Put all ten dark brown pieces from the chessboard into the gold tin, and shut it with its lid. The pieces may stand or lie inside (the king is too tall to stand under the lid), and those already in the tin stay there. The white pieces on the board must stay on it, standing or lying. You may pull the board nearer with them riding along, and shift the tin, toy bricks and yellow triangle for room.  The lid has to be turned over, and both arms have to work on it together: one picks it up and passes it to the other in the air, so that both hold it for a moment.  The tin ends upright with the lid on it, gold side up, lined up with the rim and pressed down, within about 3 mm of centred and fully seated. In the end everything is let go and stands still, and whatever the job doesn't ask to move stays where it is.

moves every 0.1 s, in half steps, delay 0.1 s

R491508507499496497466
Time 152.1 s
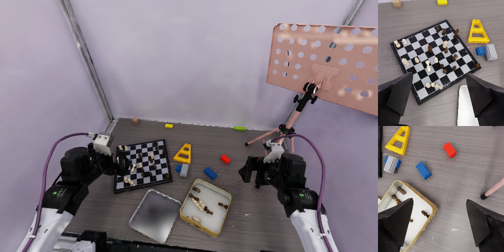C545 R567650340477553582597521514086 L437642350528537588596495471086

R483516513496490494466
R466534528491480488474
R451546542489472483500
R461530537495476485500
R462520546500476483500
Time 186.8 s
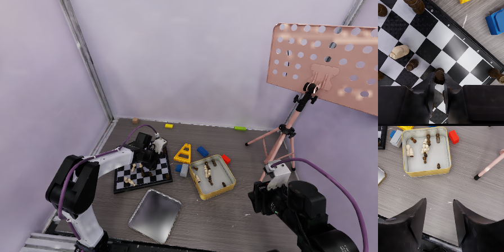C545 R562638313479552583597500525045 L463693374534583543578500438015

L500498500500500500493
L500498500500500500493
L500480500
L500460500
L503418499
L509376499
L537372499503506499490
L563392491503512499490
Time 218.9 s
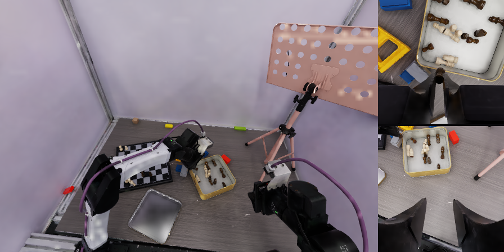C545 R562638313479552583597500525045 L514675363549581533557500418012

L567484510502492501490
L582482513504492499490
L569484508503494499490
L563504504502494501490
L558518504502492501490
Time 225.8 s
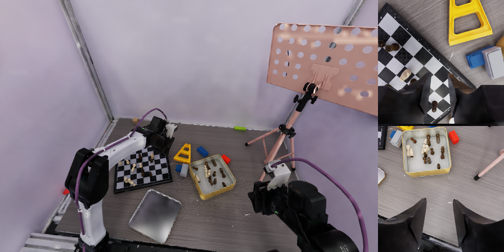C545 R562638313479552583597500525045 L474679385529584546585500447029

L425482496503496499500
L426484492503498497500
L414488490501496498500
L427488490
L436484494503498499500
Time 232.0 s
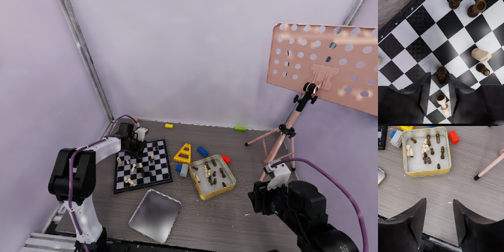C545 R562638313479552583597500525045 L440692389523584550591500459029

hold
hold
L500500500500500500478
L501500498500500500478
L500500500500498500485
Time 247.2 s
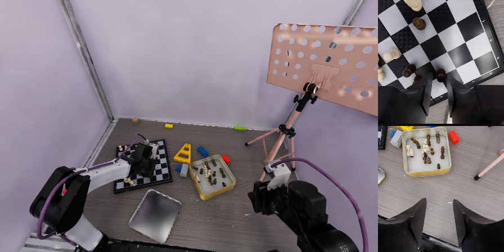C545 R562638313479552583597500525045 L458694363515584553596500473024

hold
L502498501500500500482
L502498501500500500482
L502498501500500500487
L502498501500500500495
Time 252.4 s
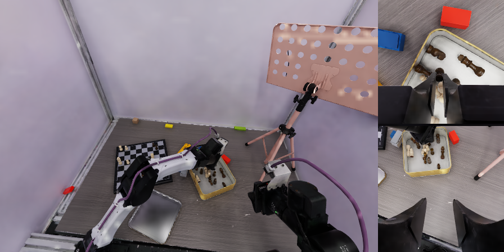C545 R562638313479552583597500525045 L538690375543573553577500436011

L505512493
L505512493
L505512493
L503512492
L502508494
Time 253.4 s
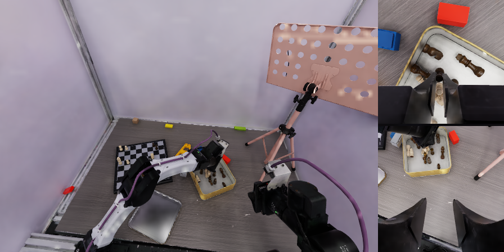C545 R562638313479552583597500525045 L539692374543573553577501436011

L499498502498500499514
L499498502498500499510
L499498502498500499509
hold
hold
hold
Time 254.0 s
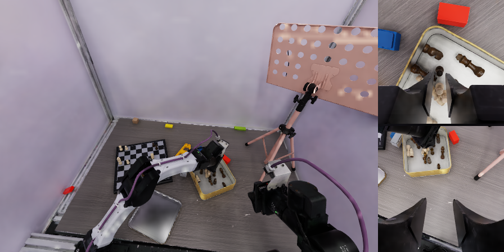C545 R562638313479552583597500525045 L539692374543573553577501436021

L503480499
L503462499
L496424499
L492392499500498500500
L462398494497490501506
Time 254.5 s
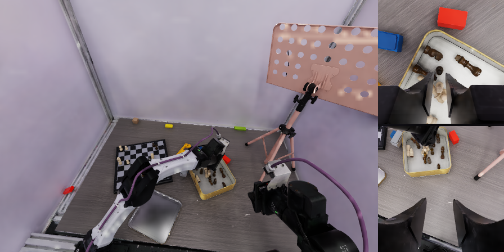C545 R562638313479552583597500525045 L539687374543573553577501436021

L433410490496482501506
L410428484493478502505
L391440490496472501500
L386448499496468499500
L383460500498466499500
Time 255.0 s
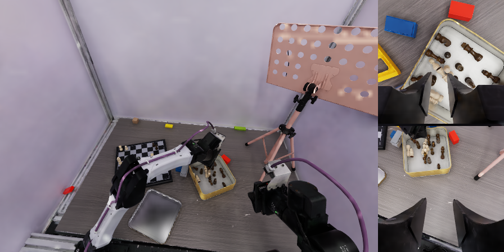C545 R562638313479552583597500525045 L530679371538576552581501441026

L418464502499472496500
L419468500501472496500
L418470498501472496500
L400474495499468496500
L422464503503474492500
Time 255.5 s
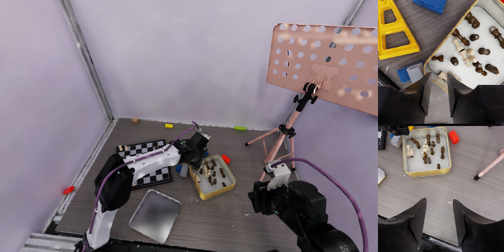C545 R562638313479552583597500525045 L514679370528580554588501452026

L421460505505472493500
L421464501505472493500
L405476491504470495500
L423474495504476495500
L423472500507474494500
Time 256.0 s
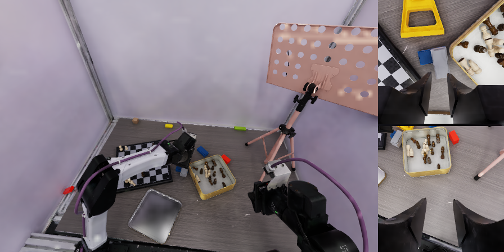C545 R562638313479552583597500525045 L498679368520581555593501465026

L423472500507474494500
L405482491503470497500
L423480495503476497500
L423478495504474495500
L419482489503476497500
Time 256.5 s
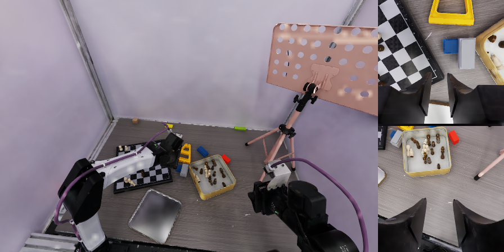C545 R562638313479552583597500525045 L485678367513582556597501476026

L401492481501472498500
L421486488503476499500
L421484488503476499500
L420488486503476499500
L402500477497474501500
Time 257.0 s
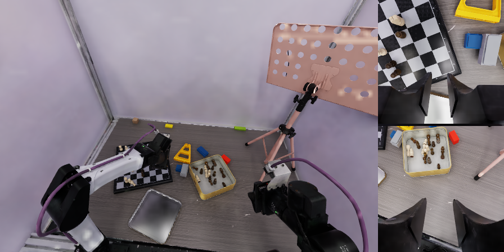C545 R562638313479552583597500525045 L474678365508582557599500486026

L420496481500478500500
L430492483500480500500
L439494480500484500500
L437498479499482502500
L441498481499484502500
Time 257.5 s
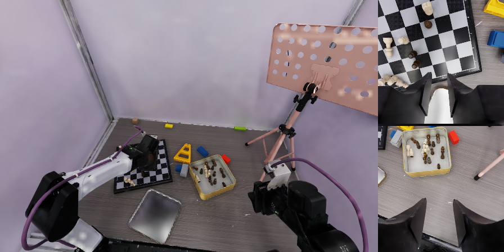C545 R562638313479552583597500525045 L460679362501583556600501498026

L451496482499486502500
L459498483499488502500
L461498484497488501500
L464496482497490501500
L464496482499490502500
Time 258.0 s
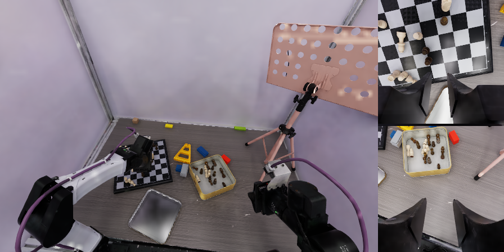C545 R562638313479552583597500525045 L454680361498583555600501503026

L465498481500490500500
L466498481500492500500
L471496485500492500500
L481494489500494500500
L487496489
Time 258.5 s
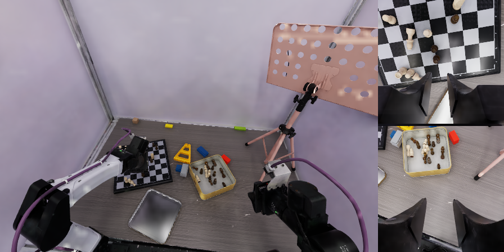C545 R562638313479552583597500525045 L450680360496583555600501507026

L487496489
L487496489
L487496489
L489496490
L491498490
L496500494
L497504497
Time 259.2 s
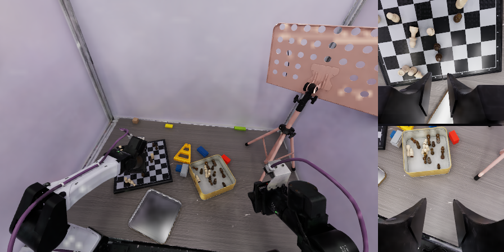C545 R562638313479552583597500525045 L449679359495583555600501507026

hold
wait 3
L499510504
L497522508
L497540514
L501550522
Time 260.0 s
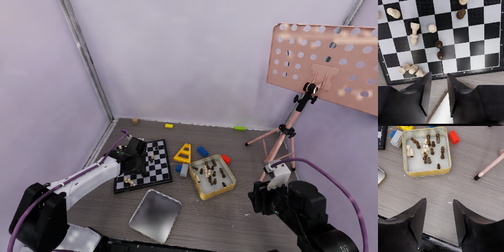C545 R562638313479552583597500525045 L448681358494584554600501508026

L506548525
L509542529
L511532529505502498500
L511526529507504498500
L508526524505504498500
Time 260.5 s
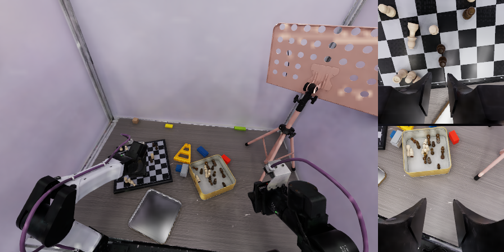C545 R562638313479552583597500525045 L447689359493585553599502510026

L508524520
L508516518
L510516519503506499500
L508520518503506499500
L509524516
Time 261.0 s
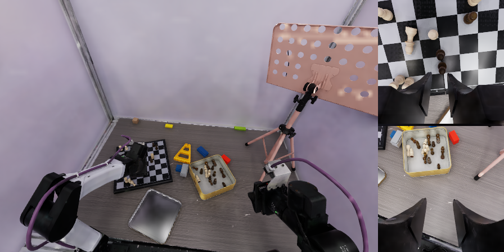C545 R562638313479552583597500525045 L447691361493584554599501511026

L508520514
L509514512502506501500
L510506512502506501500
L509506512502506501500
L507508509500506500500
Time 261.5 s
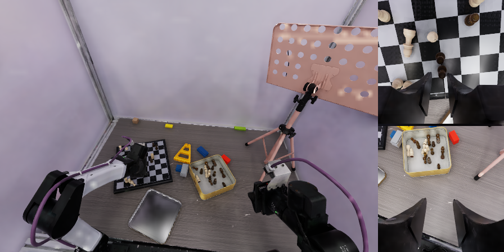C545 R562638313479552583597500525045 L447693362493584554599501511026

L509506510500506500500
L507506509
L508500507
L508496507
L506494507
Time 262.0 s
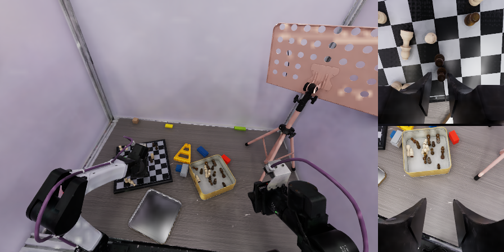C545 R562638313479552583597500525045 L447695362493584554600502509026

L505494504
L503494503
L503496503
L503496503
L501496503
L501496503
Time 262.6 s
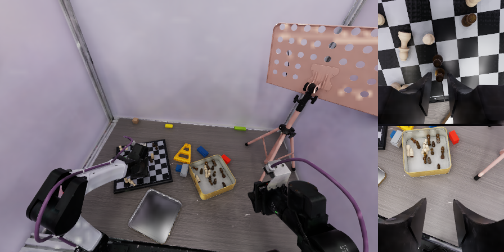C545 R562638313479552583597500525045 L448695363494584554600501508026

hold
hold
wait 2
L500500500500500500479
L500500500500500500479
L500500500500500500486
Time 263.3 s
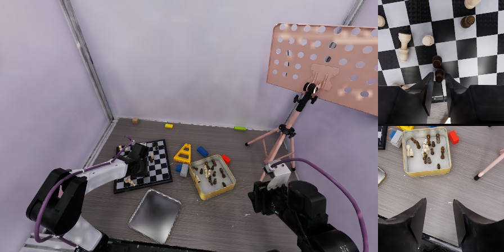C545 R562638313479552583597500525045 L448694363495584554600501508020

L500500500500500500495
L500500500500500500495
L500500500500500500495
L500480500
L500460500
L504418499
L507386494
L531392490500508500490
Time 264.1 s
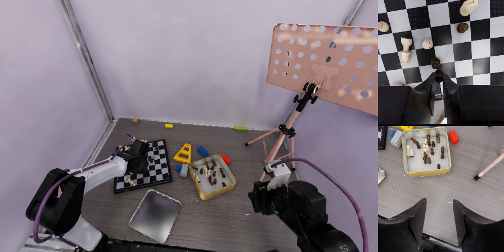C545 R562638313479552583597500525045 L449688365495583555600501508011

L551420483499512502490
L572458473494518504490
L550490469489512507490
L549502482491510507490
L553512490493508506490
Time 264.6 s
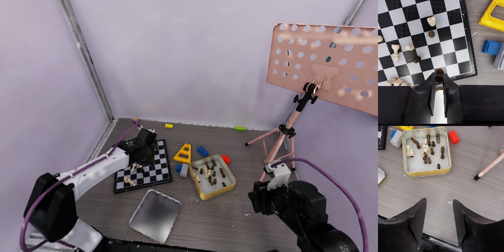C545 R562638313479552583597500525045 L461672366503581558600498498011

L573514493495512507490
L566510494496512505490
L565506498499510504490
L564504500499510504490
L577504500501512504490
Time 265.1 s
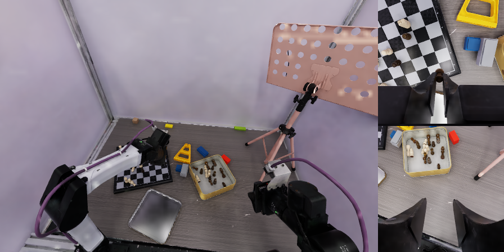C545 R562638313479552583597500525045 L474673367508582557599499488011

L566506494501512504490
L564508494501512504490
L563508496501512504490
L579504499501514503490
L565506496501512504490
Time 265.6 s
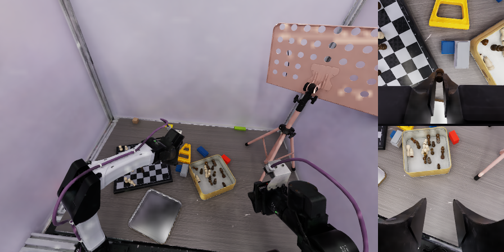C545 R562638313479552583597500525045 L489673367514581557598498478011

L565508492500514506490
L565508490500516506490
L580506491501520504490
L564508487500518506490
L564512483500520506490
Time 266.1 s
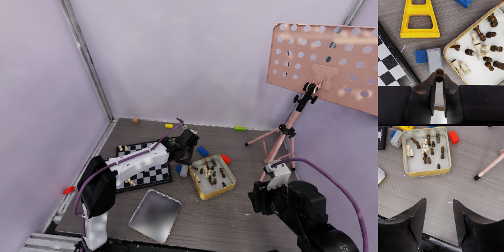C545 R562638313479552583597500525045 L505673368521580557595497468011

L567510480499520508490
L582510481500524506490
L569510481500522506490
L567514475500522506490
L565514473499524508490
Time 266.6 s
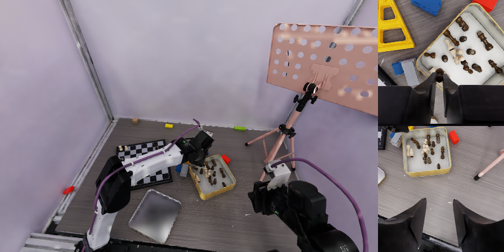C545 R562638313479552583597500525045 L520673366528578555590498457011

L582510475500526506490
L569512474498524506490
L566524471497524508490
L562534470497524508490
L576536473499526508490
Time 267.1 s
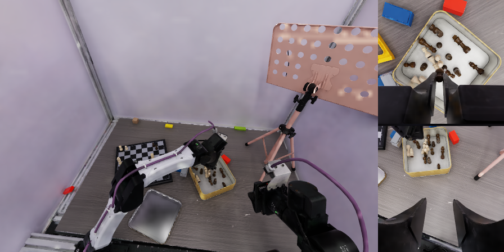C545 R562638313479552583597500525045 L534673364535577553584499446011

L559534473499522508490
L539550476497518508490
L512560479497512508490
L504562489498508506490
L505566491498506506490
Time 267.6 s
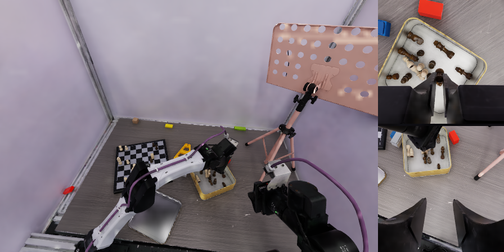C545 R562638313479552583597500525045 L544679362539578549579500438011

L509556493
L511546493
L507546492
L505544491
L504546489
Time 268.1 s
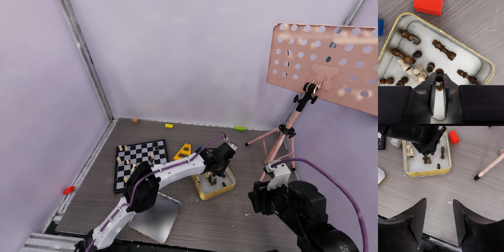C545 R562638313479552583597500525045 L544685362539578549578500438011

L502546488
L502546488
L502542488
L504536489
L502532488
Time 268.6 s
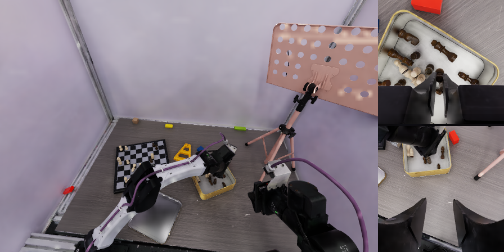C545 R562638313479552583597500525045 L544688362539578549578500438011

L502528488
L500526487
L500526487
L500528487499504504490
L500526489
